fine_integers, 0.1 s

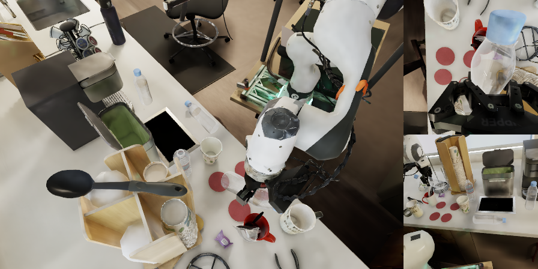R 626 41 237, 8 6 -99, 98 -19 7, 60. Camera 878 29 923, -43 -29 -85, -56 83 0
62623,4109,23653,24184,19926,1648,5984

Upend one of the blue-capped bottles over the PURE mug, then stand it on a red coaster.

62368,3128,22875,25909,19208,4898,2051
